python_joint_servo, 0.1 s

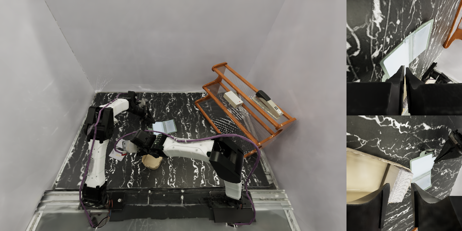R joints 66 110 81 -24 18 -42, 257 93 108, 50 39 -77, 81 8 58, 36. L joints -9 139 105 -39 48 -24, 450 94 41, 9 -76 -64, 9 -64 77, 0. Camera -110 -20 812, 62 -2 -79, -1 -100 1
right.servo_j([1.156, 1.921, 1.408, -0.426, 0.310, -0.725])
right.gripper.move(0.036)
left.servo_j([-0.163, 2.420, 1.829, -0.689, 0.833, -0.413])
left.gripper.move(0.000)

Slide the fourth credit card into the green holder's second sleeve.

right.servo_j([1.205, 1.965, 1.460, -0.505, 0.400, -0.863])
left.servo_j([-0.163, 2.420, 1.829, -0.690, 0.833, -0.413])
